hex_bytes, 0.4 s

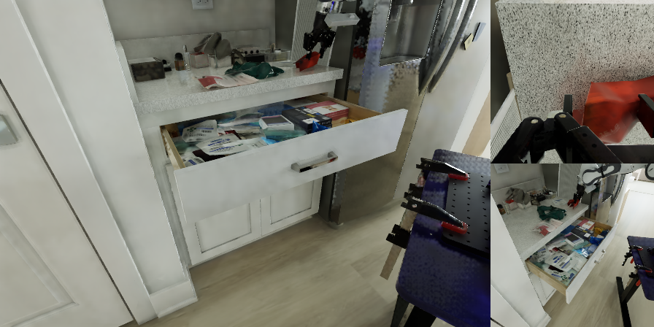R 289 143 1106, -11 96 25, -90 0 -43, 62. Camera 194, -3 51 86, 100 6 0

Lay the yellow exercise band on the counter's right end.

85C7FA6548008008004B0
